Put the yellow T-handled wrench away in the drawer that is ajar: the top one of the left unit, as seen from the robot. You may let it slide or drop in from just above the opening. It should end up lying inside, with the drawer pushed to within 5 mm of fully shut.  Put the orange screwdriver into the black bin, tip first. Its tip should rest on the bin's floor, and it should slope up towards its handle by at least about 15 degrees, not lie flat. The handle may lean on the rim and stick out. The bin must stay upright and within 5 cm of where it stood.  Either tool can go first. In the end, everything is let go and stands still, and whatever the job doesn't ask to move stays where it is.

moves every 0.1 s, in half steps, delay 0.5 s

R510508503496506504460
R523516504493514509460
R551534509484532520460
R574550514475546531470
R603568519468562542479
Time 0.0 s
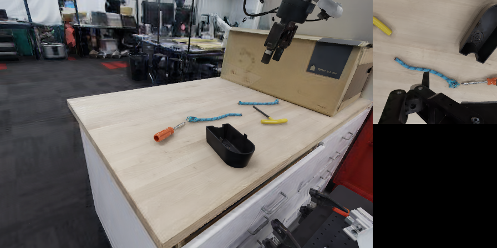C529 R563529405487599511435500424089e639449299

R619578522463574548489
R627582521461580550500
R627584519459582553500
R625586521461582550500
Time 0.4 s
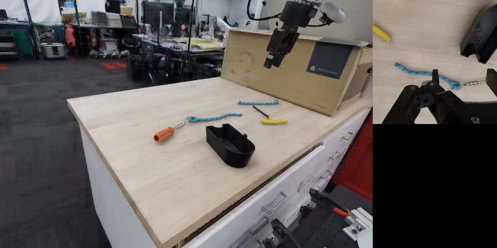C529 R567532406483598507429493430062e640449299

R623588525461580550500
R623594523468580542500
R625600521473578533500
R626606513480578518500
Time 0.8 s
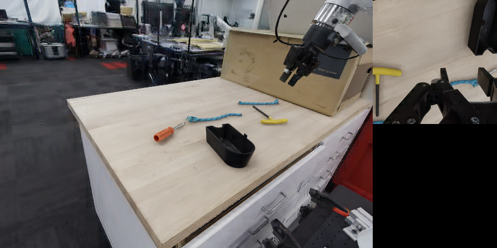C529 R586544410461592499414463465046e643450300

R625610505483578510500
R622612497486576503500
R620612493490574501500
R609616489494566499500
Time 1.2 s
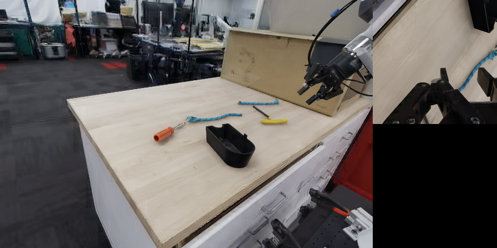C529 R604556412441580502420441506046e645450303

R601620485497558494500
R581616484499544492500
R563612485501532488500
R545590491501520486500
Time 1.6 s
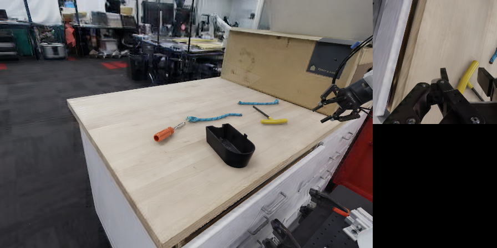C529 R626574414439576523438437547046e644449309

R534572494499512486500
R522542502499504492500
R513520511
R509506513
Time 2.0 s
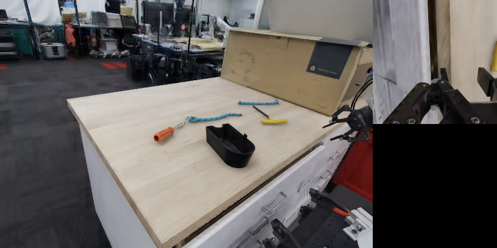C529 R639589411448575541457436563046e641449319

R505500514
R503498512
R501498512
R501498508
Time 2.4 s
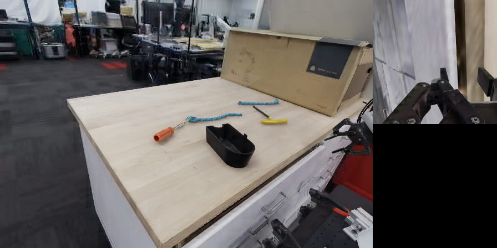C529 R644600409455578543458439567046e634450332

R500500504
R500502502
hold
hold
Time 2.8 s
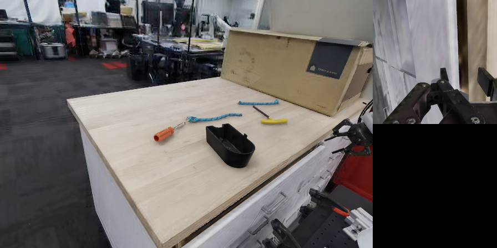C529 R644600409456579543457439567046e633450334

hold
hold
hold
hold
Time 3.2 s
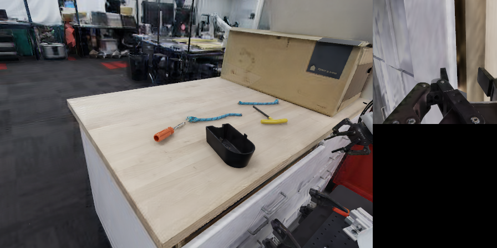C529 R644600410456578544458438566046e632451334

R498504502
R495510507
R491526511
R488542517
R486554518
R488560515495496494500
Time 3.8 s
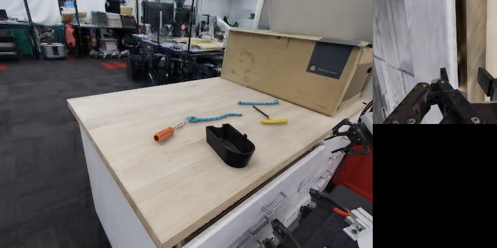C529 R645600410456578544457438566046e632451335

R493558511493496495500
R497552506494496497500
R498544504
R499538506
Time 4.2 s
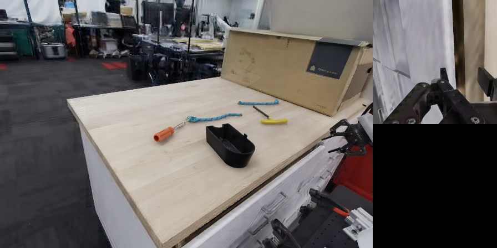C529 R643602413455576546459436565046e629452339

R499532506
R499528506
R498526504
R498524502
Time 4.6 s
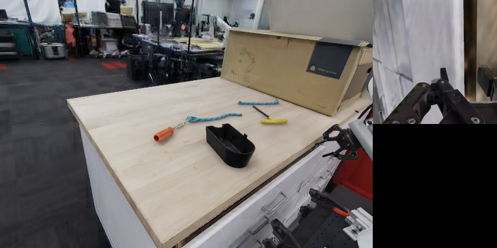C529 R641609414456578544457438566046e622457349

R504520496498500500500
R509518487496500498500
R519514474491500495500
R528512461487500491500
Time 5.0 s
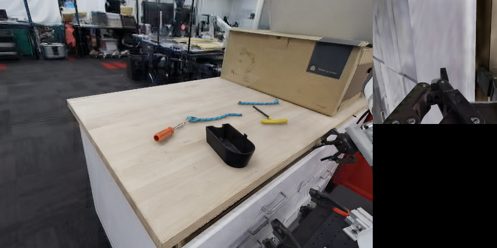C529 R641613414456579543456439566046e619460355

R537512450483500488500
R548512437478500484500
R553512428474500483500
R556512424472502481500
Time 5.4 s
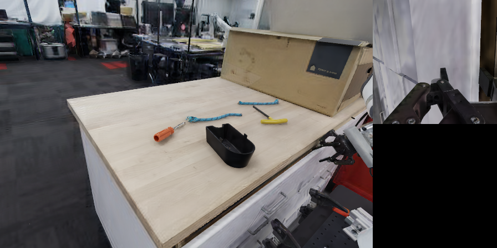C529 R641615415456578543456439566046e618462357

R551512428474504483500
R544512437476506484500
R533512448481506490500
R522512458485504492500
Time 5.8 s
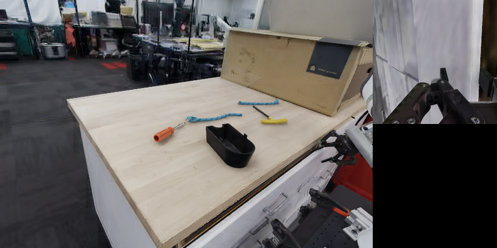C529 R643615413457581541453442566047e619461356

R514510462487504493500
R513510467487504495500
R511508467487504495500
R511508467487504495500
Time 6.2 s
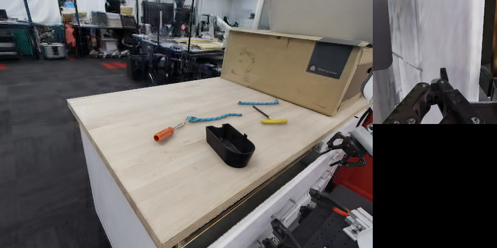C529 R648615408462585535449449569047e620460354

R511508467489502495500
R509508469492502497500
R509508471492502497500
R507508473492502497500
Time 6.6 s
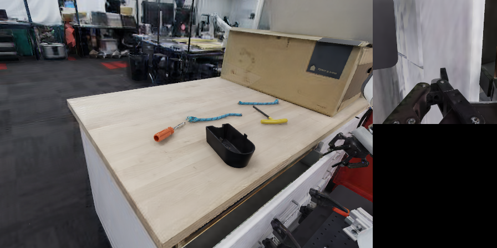C529 R649615407463586534449450570047e620460354

R505508475492500499500
R502508478
R500508482
R500508482
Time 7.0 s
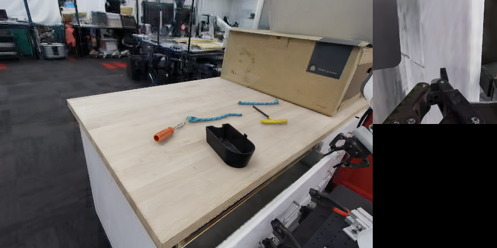C529 R650615406464587533449452571047e620459354

R500508482
R500508482
R500508482
R500508482
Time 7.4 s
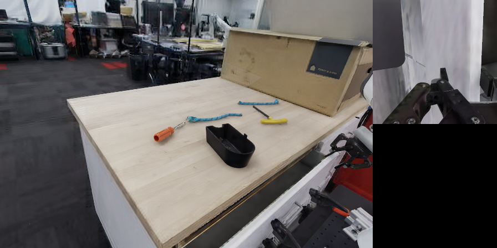C529 R650615406464588532449453572047e620459354

R500508482
R500508482
R500508482
R500508482
R500504482
R498502484
R497488486
R493474491496500496500
R489446495493500495500
R486422501493500495500
R477390514493500495500
R465366530496500498500
R443354552506490503500e647460290
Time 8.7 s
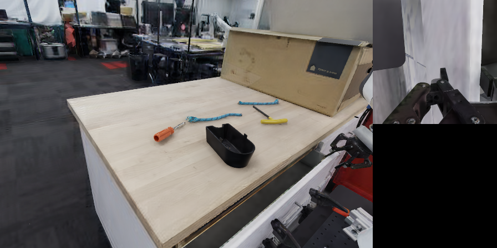C529 R650615405465589530449455573047e620458352

R433348567513480505500e626474306
R432360578525456507500e597488351
R438378579535438510500e568498400
R443412572540418514500
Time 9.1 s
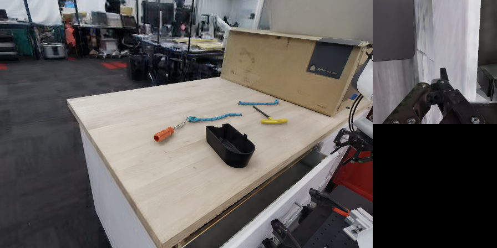C529 R652610403472594521444466576047e623454344

R449442566542402514500
R453462567542396514500
R464472558533420511500
R466474564535416508500
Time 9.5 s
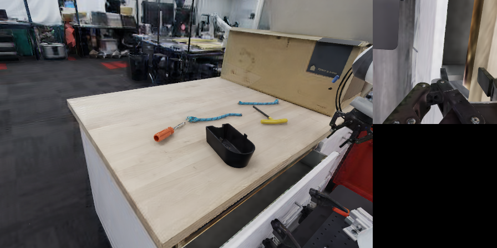C529 R646593411472594518432468566047e639449323

R465474570539406508500
R462472578545394507500
R463474586549388505500
R463478590551384503500
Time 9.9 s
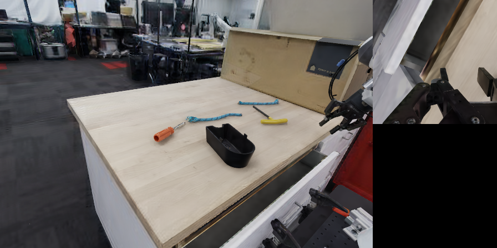C529 R639585417460589521415455529047e643449319

R461484589549384505500
R459486587549384507500
R459484585549384511500
R457480585550384515500
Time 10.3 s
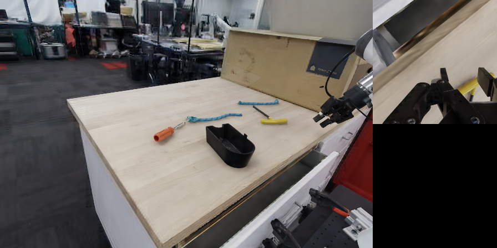C529 R634582424446583515417450475047e633450331

R457476585548382515500
R458474581548382515500
R462474574544390514500
R463474568537400512500
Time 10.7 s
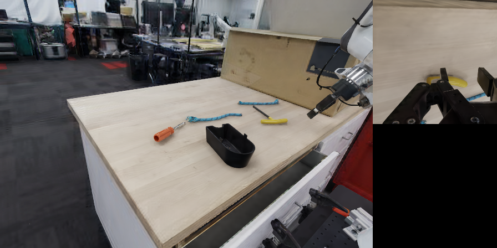C529 R629581433442581501446462424047e619456348

R469476553530422513500
R476476543521440512500
R483476530513460513500
R488476521507474511500
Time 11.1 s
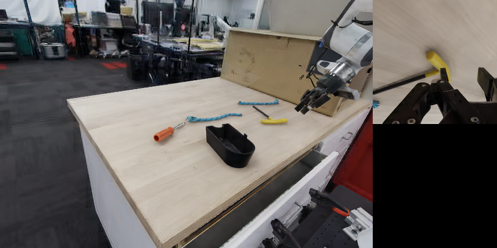C529 R623580442443581486498482402047e615463359

R490474515505484512500
R487474511503488512500e519502506
R485474510503488512500
R483472510503490512500
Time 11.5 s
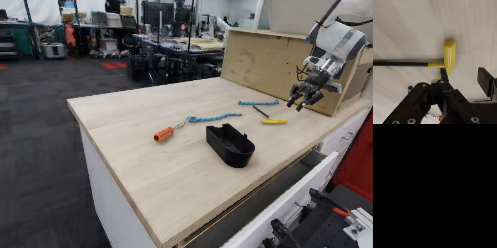C529 R620580448449583478533495406047e614468365

R485474510503492510500
R490480505503496506500
R492488503
R494496499
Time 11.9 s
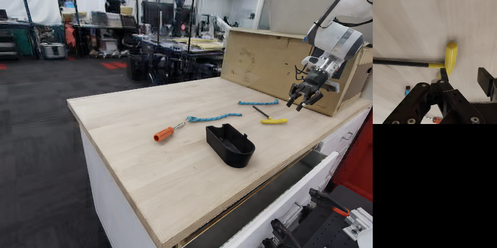C529 R621580449450583476538496408047e614470367

R496498496
R498498496
R500498496
hold
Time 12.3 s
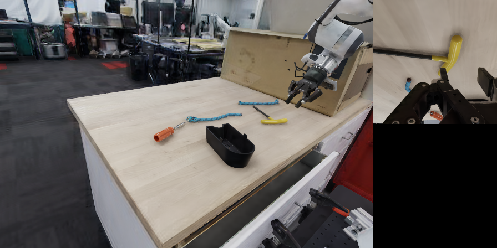C529 R619577451447581475541499409047e616470367

R500500496
R500502496
R498502496
hold
hold
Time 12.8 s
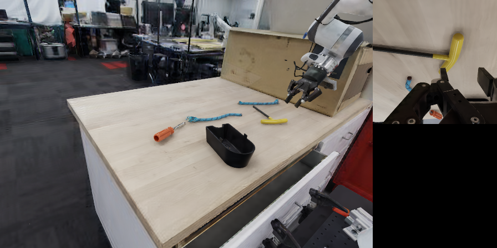C529 R619576451447581475542500409047e616470367

hold
hold
hold
R498512500
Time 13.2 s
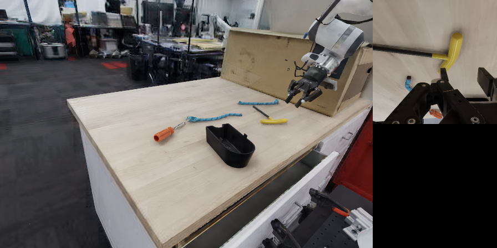C529 R619576451447581475542499409047e616470367

R494522499
R489546495
R483566492
R481582492
R483592494e497526526
R490584501e503526528
R494570505
